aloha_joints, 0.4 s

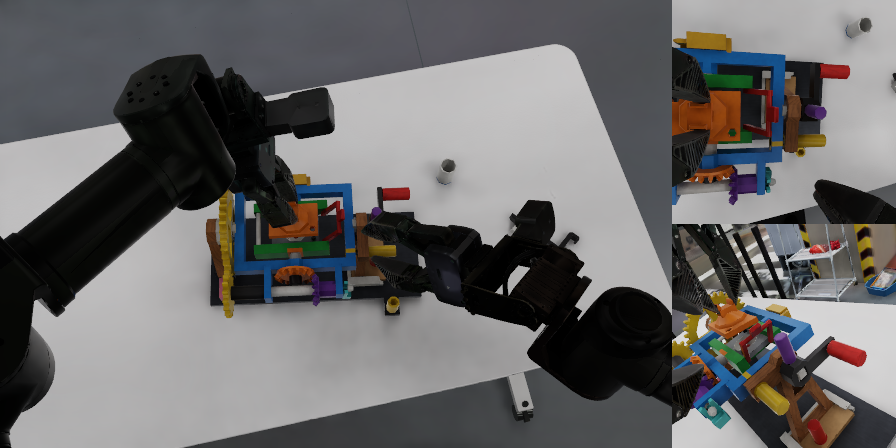R joints 165 -107 -152 -134 -174 -10 -33, 443 -127 241, 51 62 -59, -63 -19 -75, 44. L joints -97 10 -100 -62 38 39 -72, 524 -31 215, -18 -30 -94, -98 14 14, 24. Camera 149 -28 1099, 36 -7 -93, -18 -98 0
[-1.700, 0.167, -1.747, -1.078, 0.659, 0.687, -1.252, 0.25, 2.884, -1.862, -2.653, -2.330, -3.030, -0.183, -0.577, 0.46]

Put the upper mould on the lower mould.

[-1.652, 0.168, -1.701, -1.072, 0.589, 0.693, -1.265, 0.11, 2.884, -1.862, -2.653, -2.330, -3.030, -0.183, -0.577, 0.45]
